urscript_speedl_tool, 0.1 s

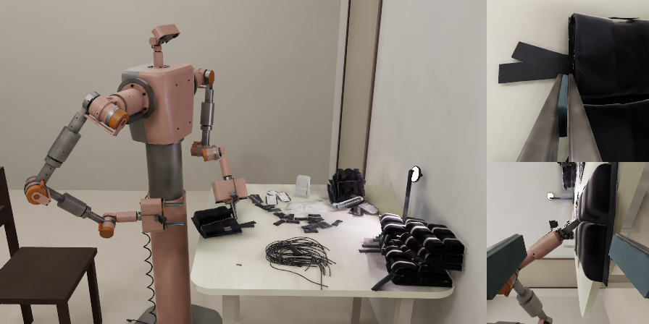R -261 849 1693, 99 0 12, 0 100 -1, 78. L -34 884 1740, 20 82 -54, -94 0 -34, 0. Camera 917, 0 34 94, 100 0 0

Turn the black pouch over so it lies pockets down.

speedl(in_tool([0.000, 0.000, 0.000, 0.00, 0.00, 0.00]), a=5) # right
rq_move(0) # right
speedl(in_tool([0.002, 0.068, 0.002, 0.00, 0.00, 0.00]), a=5) # left
rq_move(254) # left
